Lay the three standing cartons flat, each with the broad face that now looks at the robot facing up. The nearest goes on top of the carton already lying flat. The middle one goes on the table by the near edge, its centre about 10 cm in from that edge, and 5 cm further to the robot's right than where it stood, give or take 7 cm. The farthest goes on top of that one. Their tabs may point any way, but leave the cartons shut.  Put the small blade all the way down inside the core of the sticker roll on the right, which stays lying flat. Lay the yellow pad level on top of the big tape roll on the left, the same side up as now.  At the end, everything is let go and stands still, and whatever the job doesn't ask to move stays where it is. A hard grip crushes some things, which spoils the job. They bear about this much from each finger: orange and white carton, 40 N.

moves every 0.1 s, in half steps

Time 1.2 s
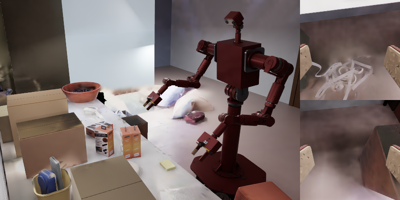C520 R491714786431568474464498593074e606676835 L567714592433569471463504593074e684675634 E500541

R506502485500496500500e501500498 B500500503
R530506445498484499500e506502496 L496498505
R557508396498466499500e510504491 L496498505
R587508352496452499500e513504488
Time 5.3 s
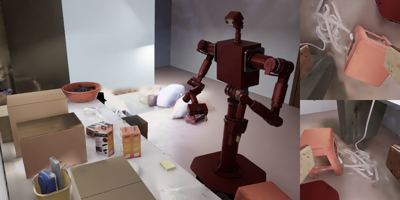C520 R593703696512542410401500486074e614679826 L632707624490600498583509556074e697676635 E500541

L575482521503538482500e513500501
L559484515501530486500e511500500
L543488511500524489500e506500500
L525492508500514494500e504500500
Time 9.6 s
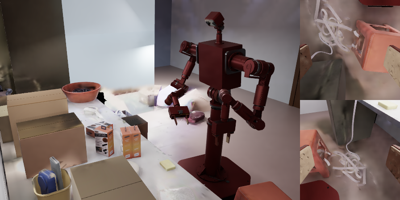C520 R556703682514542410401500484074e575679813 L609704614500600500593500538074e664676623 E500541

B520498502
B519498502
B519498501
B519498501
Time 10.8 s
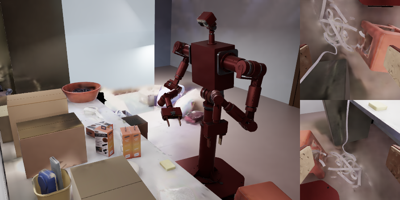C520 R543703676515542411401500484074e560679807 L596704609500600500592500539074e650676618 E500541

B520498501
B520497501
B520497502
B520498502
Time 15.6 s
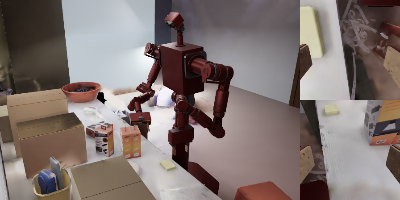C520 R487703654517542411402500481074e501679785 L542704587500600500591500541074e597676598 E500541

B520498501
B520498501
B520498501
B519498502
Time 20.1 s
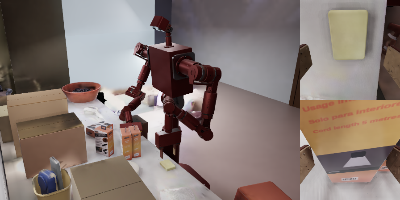C520 R474710626520542412402500478074e482676758 L524704580500600500591500542074e579676591 E500560

R507500481
R504500486
R502500492500498500469e489498495
R501500498500498500469e489498499
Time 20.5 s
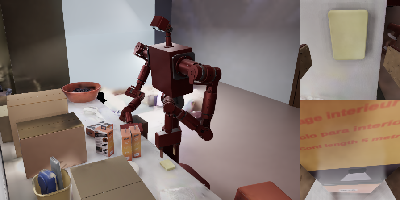C520 R475710622520542412403500477054e482675755 L524704580500600500591500542074e579676591 E500560

R500498500500500500489
R500500500500500500491
R500500500500500500491
R500500500500500500491
R503492508
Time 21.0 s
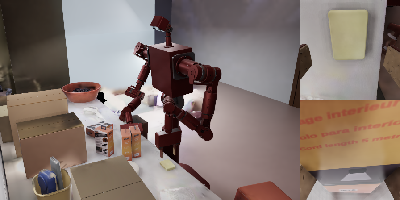C520 R475709623520542412403499477052e481675756 L524704580500600500591500542074e579676591 E500560

R505480513
R504486511
R504488511
R507480514
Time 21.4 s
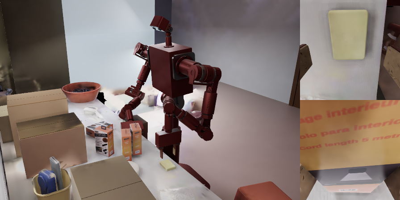C520 R476706625520543412403499477052e481676758 L524704580500600500591500542074e579676591 E500560

R506478516
R505482513
R506484512
R506482512e493502514
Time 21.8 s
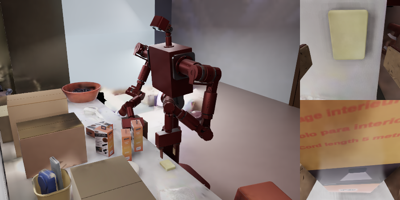C520 R478702628520543412403499477052e482676761 L524704580500600500591500542074e579676591 E500560

R503490508e490502511
hold
hold
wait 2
R499496511499502497490
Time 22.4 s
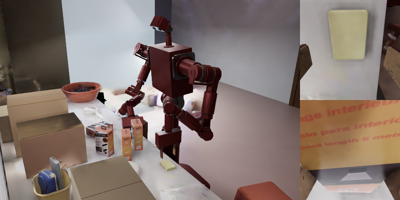C520 R478701629520542412403499477052e481677763 L524704580500600500591500542074e579676591 E500560

R500494522501504494490
R500496520
R500496520500502496490
R500494524499504493490
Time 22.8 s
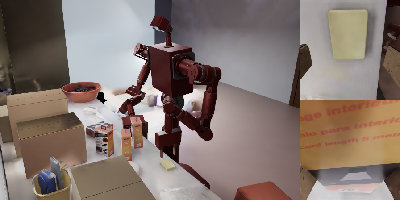C520 R478699633520542411402503479052e482678767 L524704580500600500591500542074e579676591 E500560

R501492527499504493490
R502494523498504495490
R500494524498504495490
R499492526499504493490
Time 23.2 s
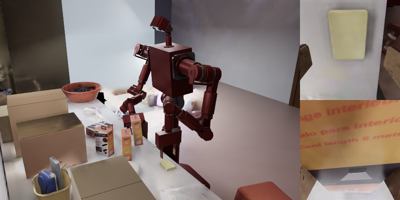C520 R478698639519540410402508482052e485679772 L524704580500600500591500542074e579676591 E500560

R501492527499504493490
R500494522501504494490
R498496523501504494490
R497494525499504493490
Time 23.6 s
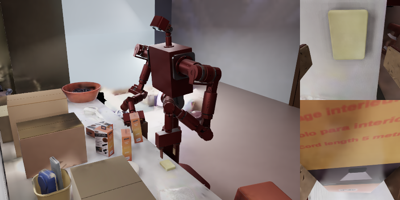C520 R478696644519538410402513485052e487679777 L524704580500600500591500542074e579676591 E500560

R496494527498506490490
R497496521499504493490
R494496522500504491490
R492494525499506488490
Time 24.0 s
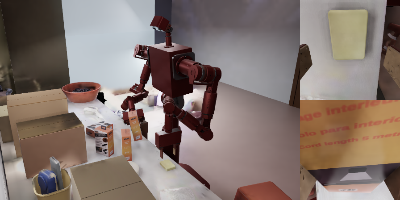C520 R477695649518536409403519489052e489679782 L524704580500600500591500542074e579676591 E500560

R490494526499508488490
R494498517500504491490
R490498515500504491490
R486496520500508487490
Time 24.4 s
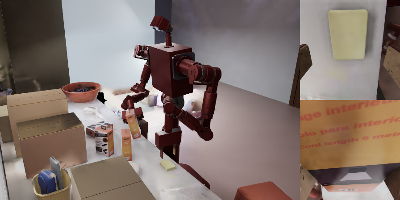C520 R475694653516535408404527493052e490679785 L524704580500600500591500542074e579676591 E500560

R484494524498510486490
R491498514498506490490
R488500512498506490490
R482498516498508486490
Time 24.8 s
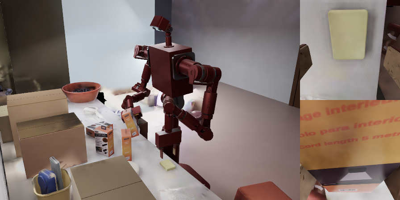C520 R472693656514532406407536498052e492679788 L524704580500600500591500542074e579676591 E500560

R478498518499510484490
R487498514501506489490
R485498513499506488490
R478498514499508484490
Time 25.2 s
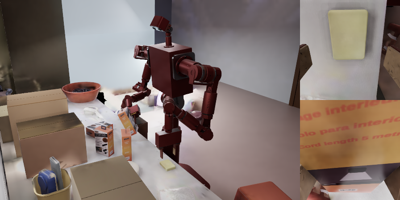C520 R468693659512530405411545503052e493679791 L524704580500600500591500542074e579676591 E500560

R475500515500510482490
R479500512498508486490
R479500512498508486490
R478500514499510484490
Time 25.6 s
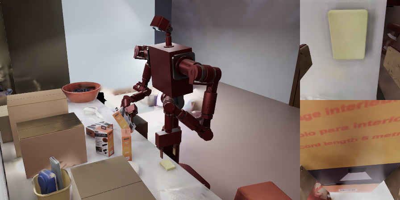C520 R463692662509527404417555508052e494678792 L524704580500600500591500542074e579676591 E500560

R476500513499510484490
R480500510498508486490
R479498512498508486490
R476498513499510484490
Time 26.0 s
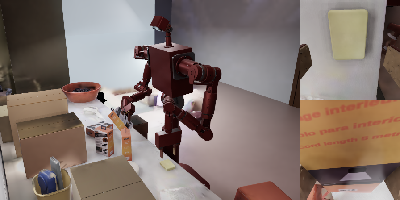C520 R458692664505525403425565513052e496678793 L524704580500600500591500542074e579676591 E500560

R475500515499510484490
R479500512498508486490
R479500512498508486490
R476498513499510484490
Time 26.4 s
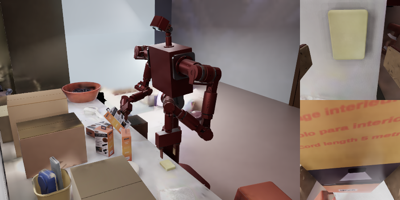C520 R453692667502524403434573517052e497678794 L524704580500600500591500542074e579676591 E500560

R476498513499510484490
R480500510498508486490
R479500512498508486490
R476500513499510484490
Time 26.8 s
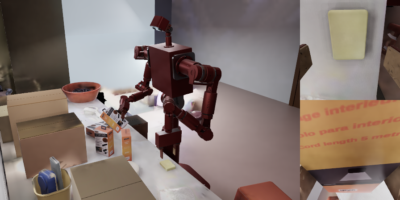C520 R448692670498523403445581520052e497678794 L524704580500600500591500542074e579676591 E500560

R476498513499510484490
R479500512498508486490
R479500512498508486490
R476500513499510484490
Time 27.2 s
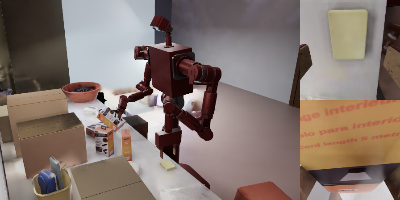C520 R443692672493522403456587522052e498677795 L524704580500600500591500542074e579676591 E500560

R475500515499510484490
R479500512498508486490
R479498512498508486490
R476498513499510484490
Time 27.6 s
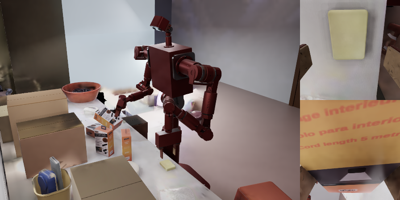C520 R439691675489522403469592524052e498677795 L524704580500600500591500542074e579676591 E500560

R474498512499510484490
R480500510500508487490
R479500512500508487490
R476500513498510486490
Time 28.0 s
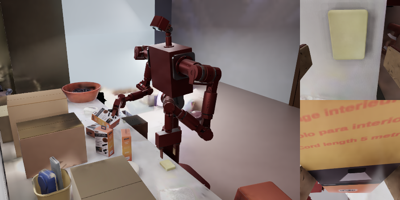C520 R434691677486522404480595525052e498677796 L524704580500600500591500542074e579676591 E500560

R475500515499510484490
R479500512498508486490
R480500510498508486490
R479498512499508484490
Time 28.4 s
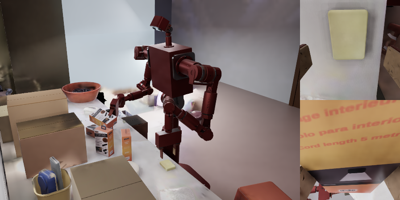C520 R429691681481523405496597524052e498677796 L524704580500600500591500542074e579676591 E500560

R479498512499508488490
R480500510499508488490
R488500507500506491490
R488500507499504493490
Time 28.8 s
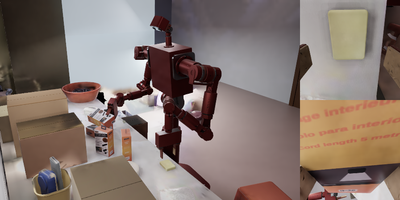C520 R425691682478524405504597523052e497677796 L524704580500600500591500542074e579676591 E500560

R488500507500504491490
R488502507500506491490
R488502506499504493490
R488500506499504493490
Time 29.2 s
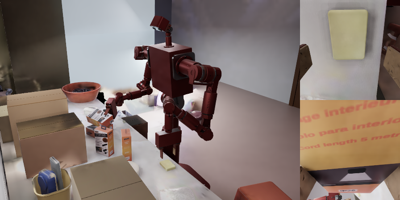C520 R423691684476525406512597523052e497677796 L524704580500600500591500542074e579676591 E500560

R488500506498504495490
R491500505500504496490
R495500502
R496502503501500498490
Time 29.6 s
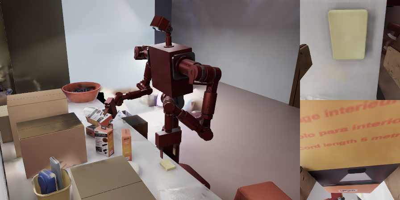C520 R421691685475525406515596522052e497677796 L524704580500600500591500542074e579676591 E500560

R496506503499500497490
R497506501
R497506501499502497490
R497506501
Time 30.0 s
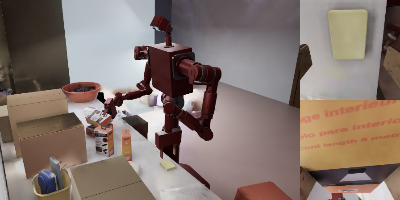C520 R420693685475525407517596522052e496677796 L524704580500600500591500542074e579676591 E500560

R497504501
R497504501501502498490
R497504501
R499506502
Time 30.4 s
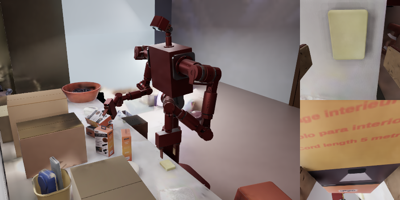C520 R420694686474526407518596522052e497677796 L524704580500600500591500542074e579676591 E500560

R500506500
R500506500
R500506500
R500506500
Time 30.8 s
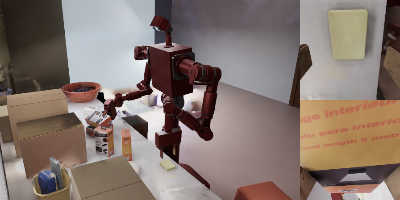C520 R420695686474526407518596522052e497677795 L524704580500600500591500542074e579676591 E500560

hold
hold
hold
hold
hold
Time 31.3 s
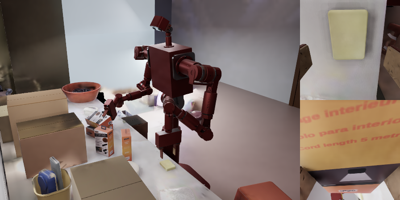C520 R420695686474526407519596522052e497677795 L524704580500600500591500542074e579676591 E500560

R500500500502500496508
R500502500505500494500
R500502500510498494514
R502504501511498490506
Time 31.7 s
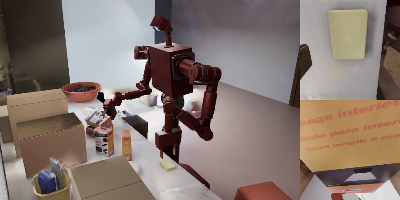C520 R419695686475530408522594524062e495677796 L524704580500600500591500542074e579676591 E500560

R502504501511500490506
R500504500513500491507
R504502506511500492509
R509502513508500493506
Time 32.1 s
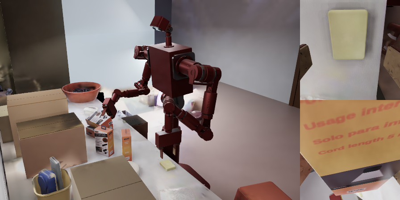C520 R420695686478539411528590532073e491677796 L524704580500600500591500542074e579676591 E500560

R516502518505500494500
R515502520
R515502520
R515502516
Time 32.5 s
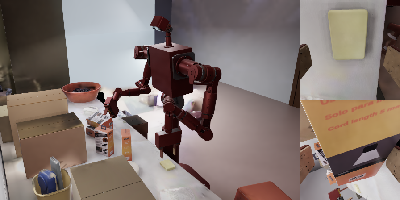C520 R424695690479541411530589534074e493676799 L524704580500600500591500542074e579676591 E500560

R510490511511502492500
R505480509518502484500
R499480506514500489500
R500482504514500489500
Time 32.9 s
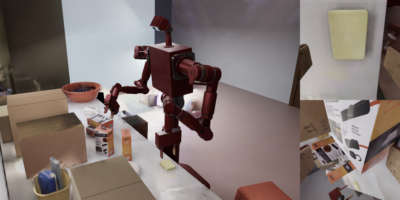C520 R426692691483551415537583542074e488677798 L524704580500600500591500542074e579676591 E500560

R501478503518500484500
R496476503518500486500
R496478503514502489500
R497482501514502489500
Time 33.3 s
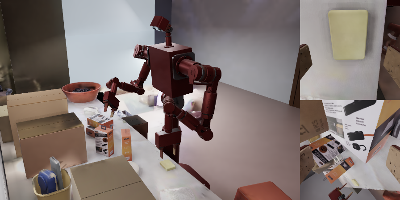C520 R426687692489562422545573551074e479677794 L524704580500600500591500542074e579676591 E500560

R497490501510500494500
R497498501
hold
hold
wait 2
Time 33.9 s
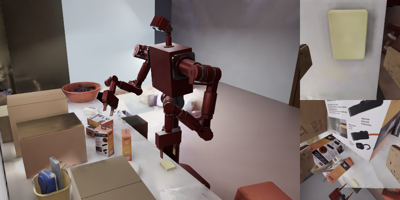C520 R425686692490564424546571553074e476676791 L524704580500600500591500542074e579676591 E500560

R505504504504504497500e503500499
R521510517515508492500e503502488
R536516535527514486500e504502478
R538516551535524483500e503502470
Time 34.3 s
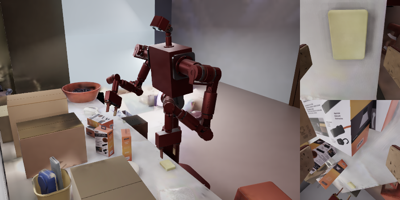C520 R431689697490575435556558558074e477677789 L524704580500600500591500542074e579676591 E500560

R532514559535530483500e501502470
R522506557528530487500e501502474
R514502540517522493500e501502483
R506500516507508499500e502500492
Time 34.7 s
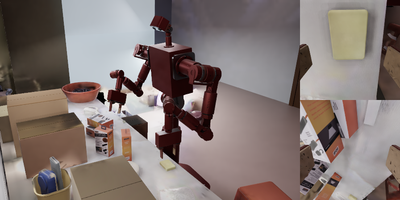C520 R435690707486586451570544556074e477677784 L524704580500600500591500542074e579676591 E500560

hold
hold
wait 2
R505512509505506494500e503500495
R522542533521518483500e510502489
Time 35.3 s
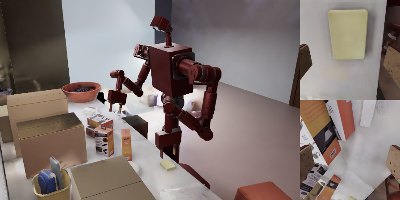C520 R436691708486587453572542555074e477677783 L524704580500600500591500542074e579676591 E500560

R542570560538532476500e518504482
R557576580549540472500e522504477
R563564587552542474500e523504475
R557542576545538479500e517502477
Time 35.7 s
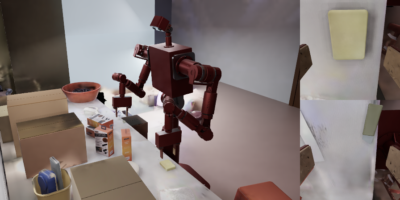C520 R447707726497600491593506537074e482678779 L524704580500600500591500542074e579676591 E500560

R538520547529526490500e511502485
R514508518511510496500e505500494
hold
hold
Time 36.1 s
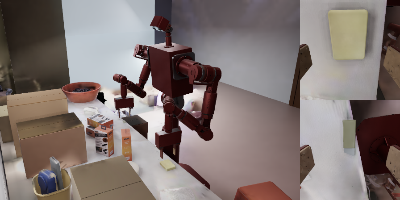C520 R451709730500600500595500530074e483678778 L524704580500600500591500542074e579676591 E500560

hold
hold
R498510504500500500491
R497520505500500500491
R497524507502500501479
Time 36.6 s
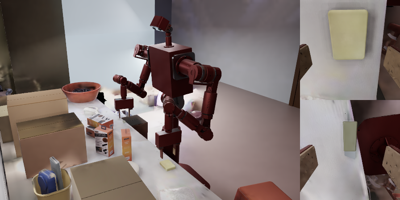C520 R450711730500600499595500530061e484678779 L524704580500600500591500542074e579676591 E500560

R497526507502500501481
R496528509501498498493
R497518505
R497516505500500500488
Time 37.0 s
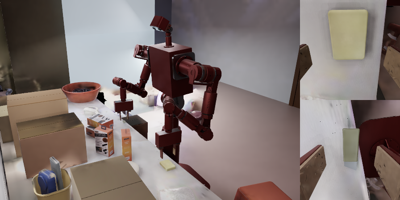C520 R450716732500600500595500531045e486678782 L524704580500600500591500542074e579676591 E500560

R497522507500500500488
R499518506500500500495
R499514502
R500514500
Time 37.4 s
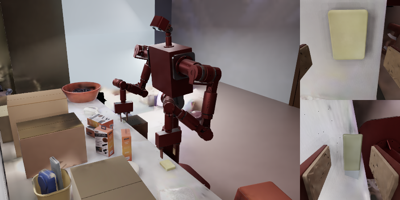C520 R449719732500600500595500530038e487678784 L524704580500600500591500542074e579676591 E500560

R500512500
R500512500
R500510500
R502506501
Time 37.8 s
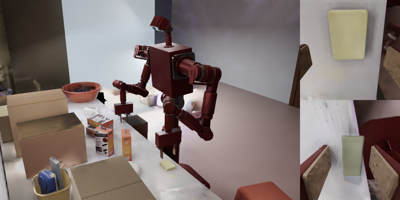C520 R449722732500600500595500530038e488678785 L524704580500600500591500542074e579676591 E500560

R500502500500500500471
R500502500500500500471
R500500500500500500491
R500500500500500500491
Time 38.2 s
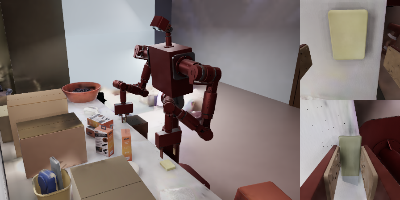C520 R449722732500600500595500531019e488678785 L524704580500600500591500542074e579676591 E500560

R502502501500500500491
R499492502
R496482503
R494476504
